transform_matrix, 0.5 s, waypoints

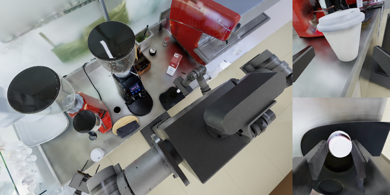R 213 -244 51, 1 0 -100, -100 -6 -1, 29. L 134 618 63, 53 -82 -22, -85 -49 -22, 79. Camera 113 182 1038, 20 -16 -97, -58 -82 1
right matrix: 0.055 -0.998 0.014 0.213 -0.998 -0.055 0.003 -0.244 -0.002 -0.014 -1.000 0.051; gripper: 0.029
left matrix: -0.076 -0.845 0.529 0.134 -0.298 -0.487 -0.821 0.618 0.951 -0.220 -0.215 0.063; gripper: 0.079

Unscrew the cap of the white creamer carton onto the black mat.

right matrix: 0.054 -0.998 0.011 0.209 -0.999 -0.054 0.002 -0.246 -0.002 -0.012 -1.000 0.026; gripper: 0.050
left matrix: -0.071 -0.845 0.529 0.165 -0.291 -0.490 -0.822 0.564 0.954 -0.212 -0.212 0.052; gripper: 0.080
